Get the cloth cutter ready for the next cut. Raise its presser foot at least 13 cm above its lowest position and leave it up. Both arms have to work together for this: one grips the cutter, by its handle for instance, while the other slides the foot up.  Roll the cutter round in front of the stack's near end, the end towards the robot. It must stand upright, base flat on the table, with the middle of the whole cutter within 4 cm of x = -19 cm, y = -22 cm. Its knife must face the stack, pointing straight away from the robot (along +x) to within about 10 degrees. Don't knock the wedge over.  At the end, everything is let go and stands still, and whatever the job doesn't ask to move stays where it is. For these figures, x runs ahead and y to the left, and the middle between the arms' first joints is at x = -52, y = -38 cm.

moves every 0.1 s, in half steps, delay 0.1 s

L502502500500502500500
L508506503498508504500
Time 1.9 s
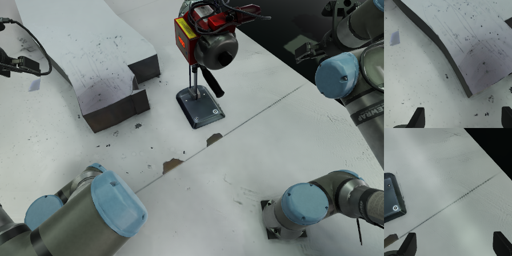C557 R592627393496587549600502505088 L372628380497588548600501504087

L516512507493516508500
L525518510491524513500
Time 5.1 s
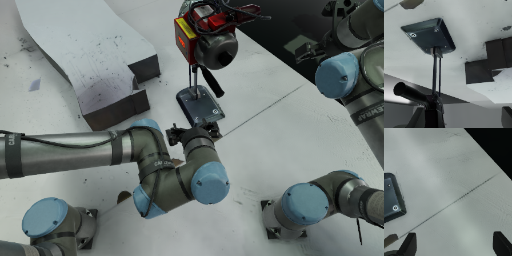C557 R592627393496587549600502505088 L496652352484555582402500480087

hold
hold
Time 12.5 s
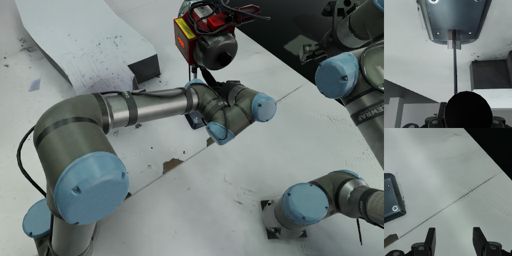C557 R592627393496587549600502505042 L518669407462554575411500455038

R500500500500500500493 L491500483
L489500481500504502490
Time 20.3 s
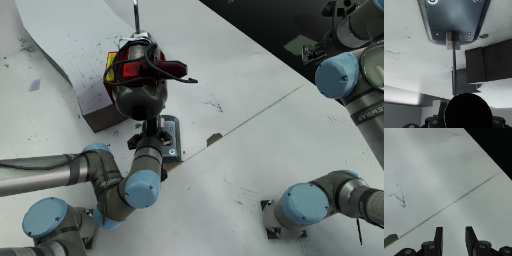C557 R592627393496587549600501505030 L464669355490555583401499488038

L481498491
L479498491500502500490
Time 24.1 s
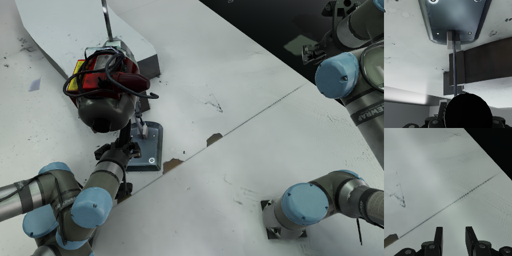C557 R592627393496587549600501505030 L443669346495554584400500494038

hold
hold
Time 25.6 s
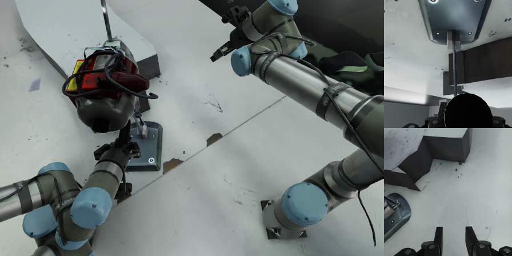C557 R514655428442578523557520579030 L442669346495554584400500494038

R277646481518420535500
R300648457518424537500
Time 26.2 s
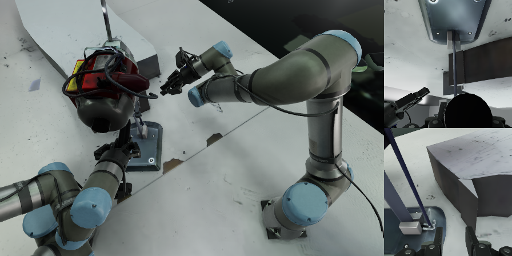C557 R462693417417552482486512598030 L442669346495554584400500494038

R443590424510462527500
R464568441507472520500
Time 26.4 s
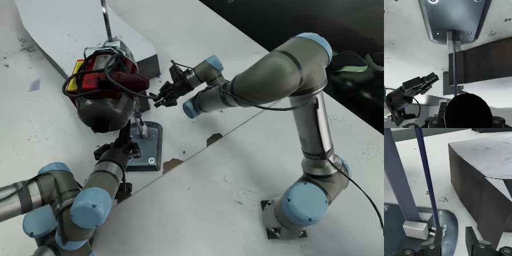C557 R455703409415545472471505596030 L442669346495554584400500494038

R480542463505482514500
R491518483504492506500
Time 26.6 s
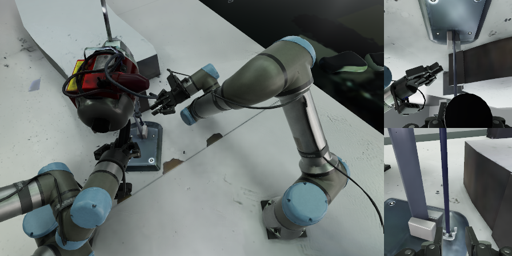C557 R452709404415540466463502593030 L442669346495554584400500494038

R496504496
hold
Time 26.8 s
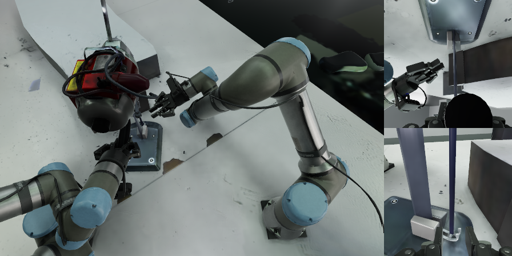C557 R452710403415539464461500592030 L442669346495554584400500494038

hold
hold
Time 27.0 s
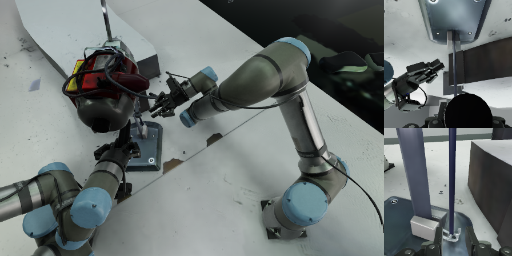C557 R452710403415539464461500592030 L442669346495554584400500494038

hold
R490504493
R479506489
R475508486
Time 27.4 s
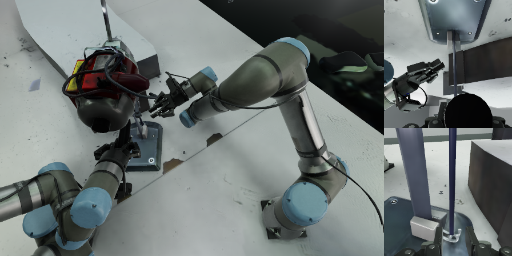C557 R451710402415539464461500592030 L442669346495554584400500494038

R477508490
R479508491
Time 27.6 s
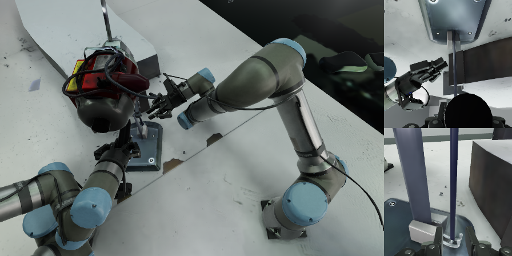C557 R448711401415539464461500592030 L442669346495554584400500494038

R479508491
R483508491
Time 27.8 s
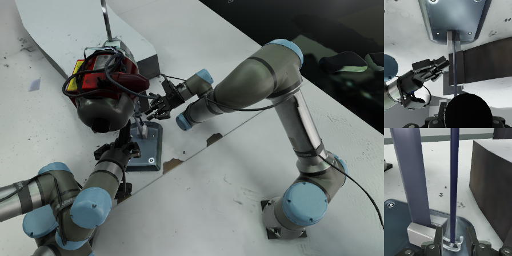C557 R446711400415539464461500592030 L442669346495554584400500494038

R484508493
R486506495
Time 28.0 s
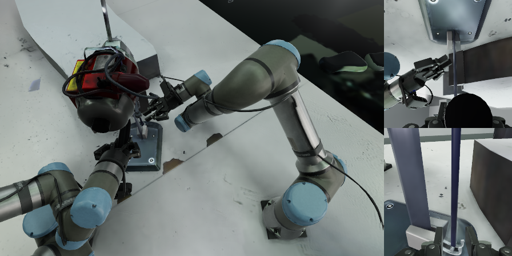C557 R445712400415539464461500592030 L442669346495554584400500494038

R486506495
R488506495
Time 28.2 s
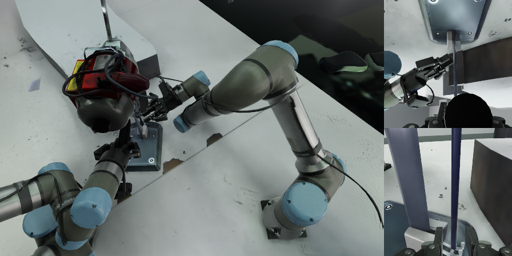C557 R443713399415539464461500592030 L442669346495554584400500494038

R488506495
R490504495
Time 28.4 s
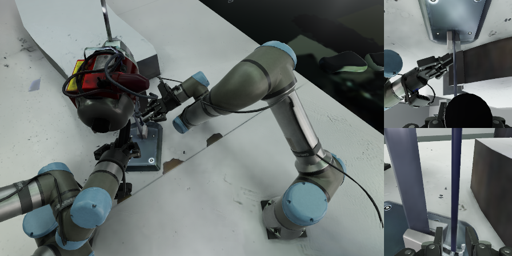C557 R442713399415539464461500592030 L442669346495554584400500494038

R492504495
R494504498498500500494
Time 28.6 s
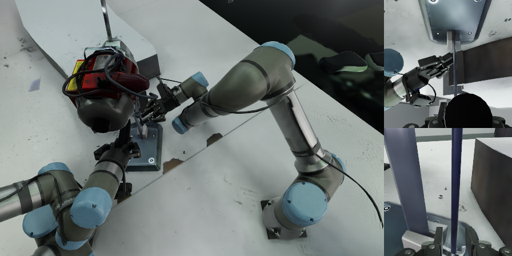C557 R441713398415539464461500592030 L442669346495554584400500494038

R494504498498500500495
R492502497498500500495
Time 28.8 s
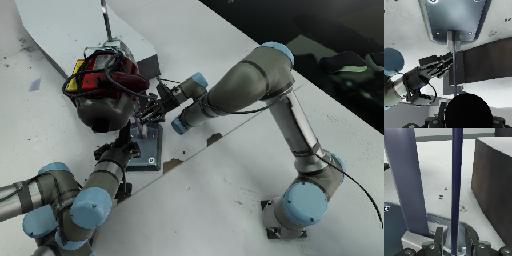C557 R441714398415539464461500592027 L442669346495554584400500494038

R492502495
R494504498
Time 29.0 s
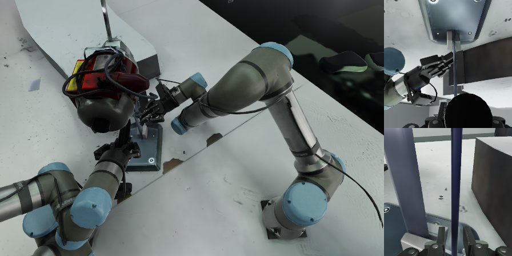C557 R440714398415539464461501592024 L442669346495554584400500494038

R496504498
R496504498
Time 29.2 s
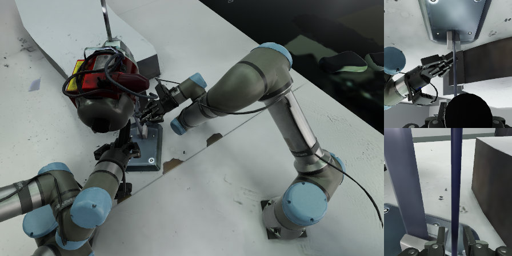C557 R440714397415539464461501592024 L442669346495554584400500494038

R494502498
R494502498
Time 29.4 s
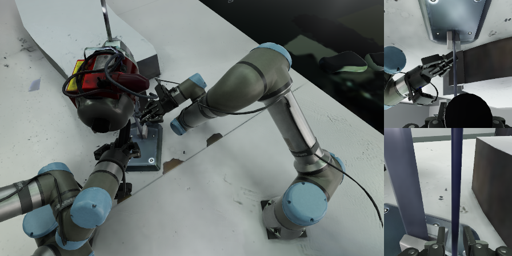C557 R439714397415539464461501592024 L442669346495554584400500494038

R496502498
R496504498
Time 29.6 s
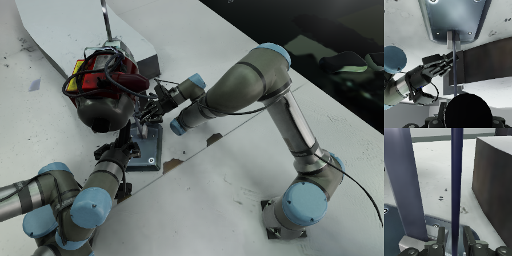C557 R439715397415539464461501592024 L442669346495554584400500494038

R496504498
R494504498
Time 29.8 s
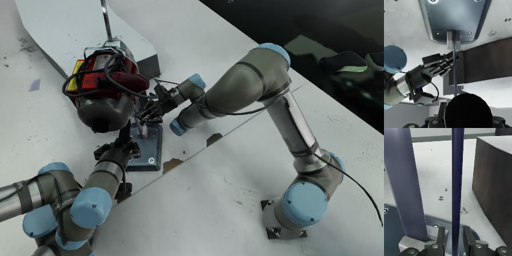C557 R439715397415539464461501592024 L442669346495554584400500494038

R494502500
hold
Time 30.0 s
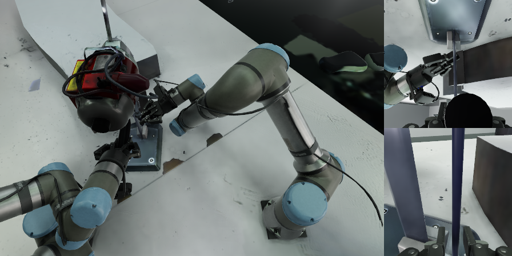C557 R438715397415539464461501592024 L442669346495554584400500494038

R500502500500500500494
R500502500500500500494
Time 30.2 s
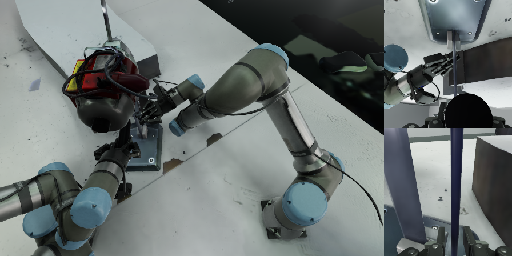C557 R438715397415539464461501592024 L442669346495554584400500494038

R500502500500500500490
hold
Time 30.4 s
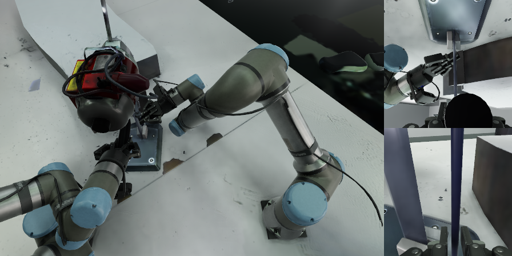C557 R438715397415539464461501592018 L442669346495554584400500494038

R500500500500500500494
hold
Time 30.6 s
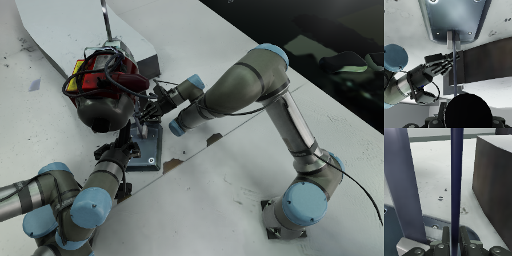C557 R438715397415539464461501592014 L442669346495554584400500494038

R500500500500500500495
hold
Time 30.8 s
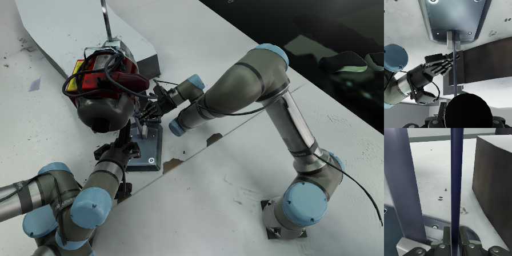C557 R438715397415539464461501592012 L442669346495554584400500494038

R500500500500500500495
hold
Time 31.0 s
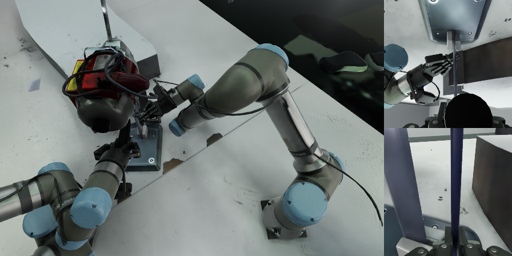C557 R438715397415539464461501592009 L442669346495554584400500494038

R500500500500500500494
R500500500500500500494
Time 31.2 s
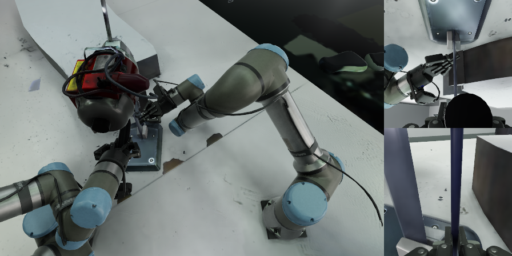C557 R438715397415539464461501592009 L442669346495554584400500494038

R500500500500500500492
hold
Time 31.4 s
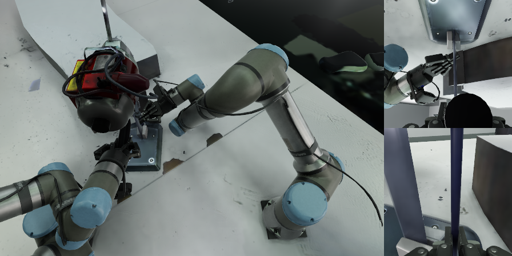C557 R438715397415539464461501592009 L442669346495554584400500494038

hold
hold
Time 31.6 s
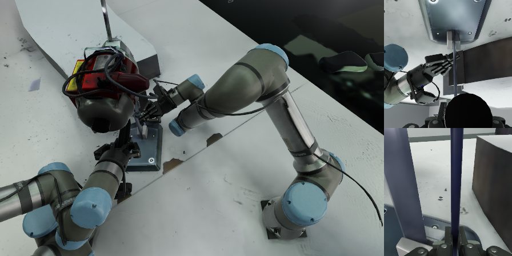C557 R438715397415539464461501592009 L442669346495554584400500494038

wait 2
R500488500
R500476500
R500454500
R500438500
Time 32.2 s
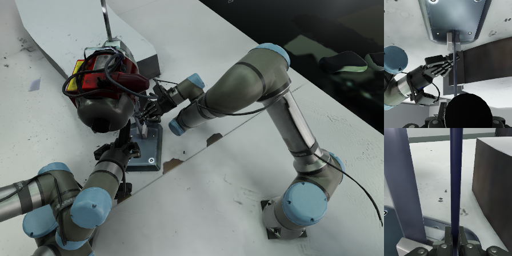C557 R438713397415539464461501592009 L442669346495554584400500494038

R500424500
R500416500
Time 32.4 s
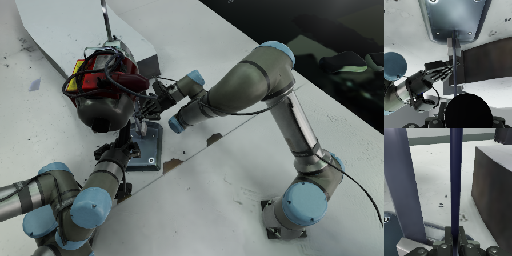C557 R438708397415539464461501592009 L442669346495554584400500494038

R500412500
R500412500
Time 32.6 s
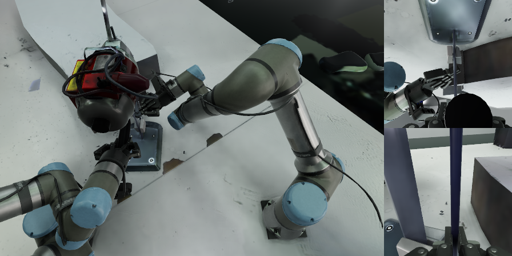C557 R438701397415539464461501592009 L442669346495554584400500494038

R500418500
R500420500
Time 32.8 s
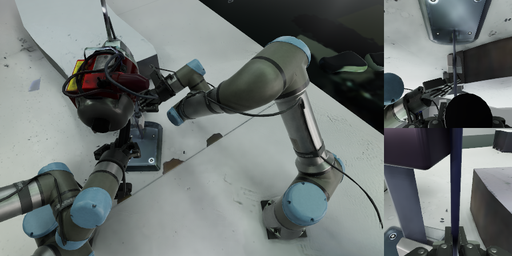C557 R438693397415539464461501592009 L442669346495554584400500494038

R500434500
R500444500
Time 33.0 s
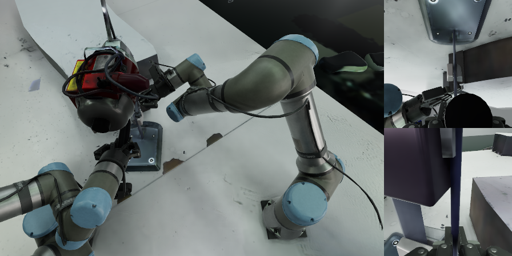C557 R438687397415539464461501592009 L442669346495554584400500494038

R500460500
R500468500
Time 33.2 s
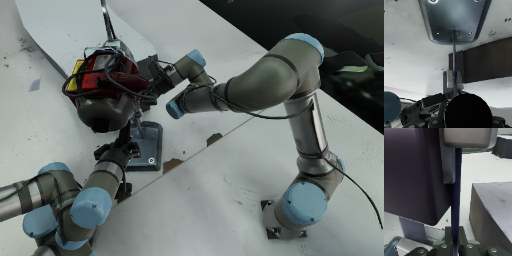C557 R438683397415539464461501592009 L442669346495554584400500494038

R500480500
R500488500
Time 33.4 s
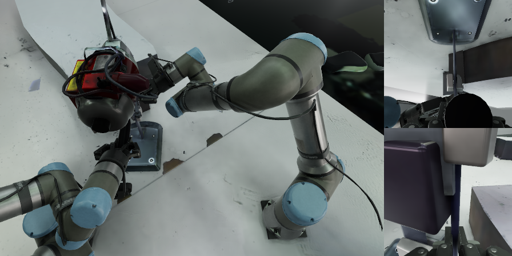C557 R438681397415539464461501592009 L442669346495554584400500494038

R500492500
R500494500
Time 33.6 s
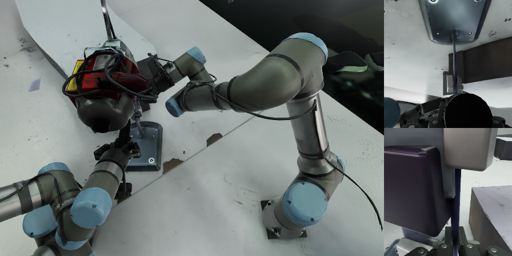C557 R438680397415539464461501592009 L442669346495554584400500494038

R500494500
R500494500
R500494500
R500494500
R500494500
R500494500502500500520
R500494500502500500520
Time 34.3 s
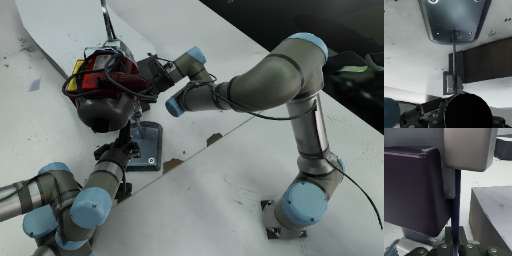C557 R438680397415539464461501592009 L442669346495554584400500494038

R500496500500500500520
R500498500500500500510
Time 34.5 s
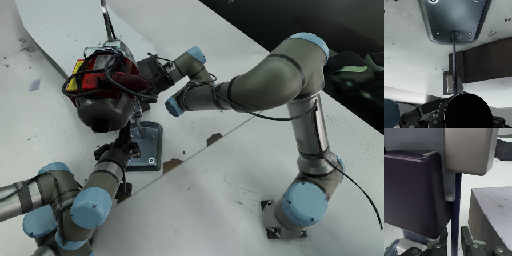C557 R438680397415539464461500592024 L442669346495554584400500494038

R510494505
R521490509
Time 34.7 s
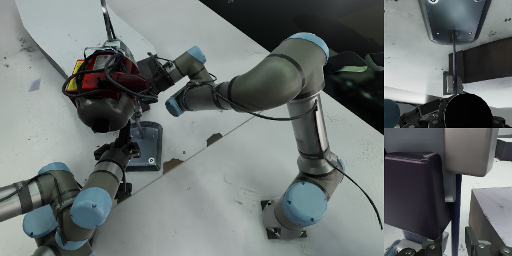C557 R438680397415539464461501592029 L442669346495554584400500494038

R529486514
R521490509
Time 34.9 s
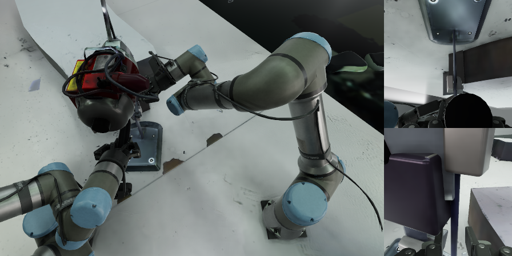C557 R440679398415539464461500592029 L442669346495554584400500494038

R521492509
R522492507
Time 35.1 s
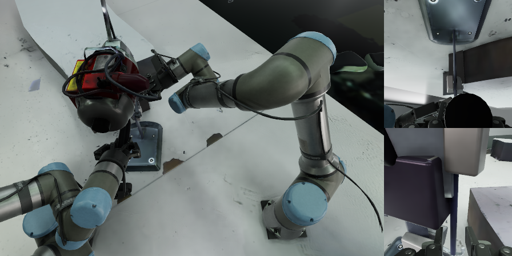C557 R442678398415539464461500592029 L442669346495554584400500494038

R525488510
R521490509
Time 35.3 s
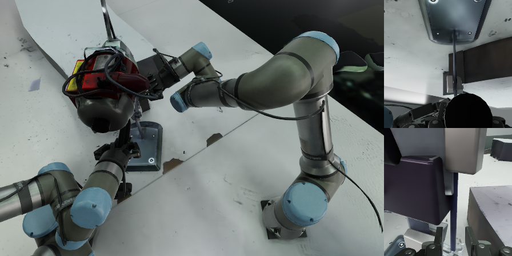C557 R444677399415539464461500592029 L442669346495554584400500494038

R519490509
R518492507
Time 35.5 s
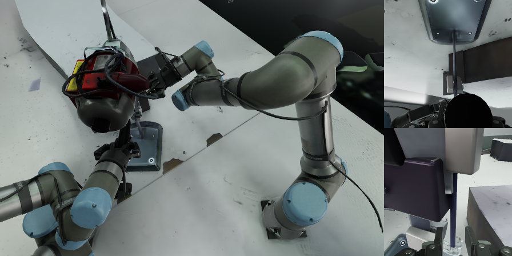C557 R445676400415539464461500592029 L442669346495554584400500494038

R523484510
R531478512
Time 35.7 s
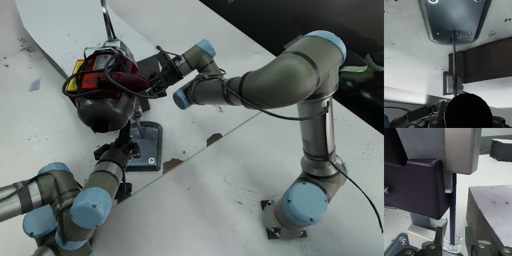C557 R447675401415539464461500592029 L442669346495554584400500494038

R533474514
R529478512
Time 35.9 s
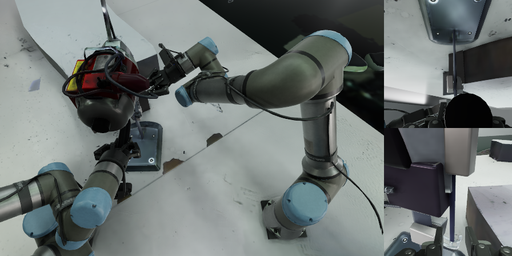C557 R450673402415539464461500592029 L442669346495554584400500494038

R518488507
R508494503
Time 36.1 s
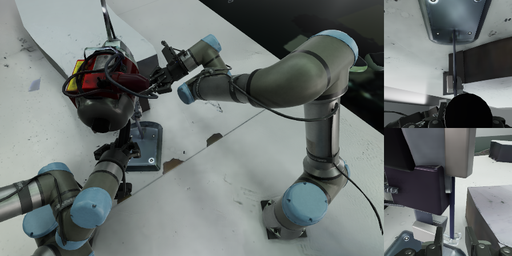C557 R452671403415539464461500592029 L442669346495554584400500494038

hold
hold
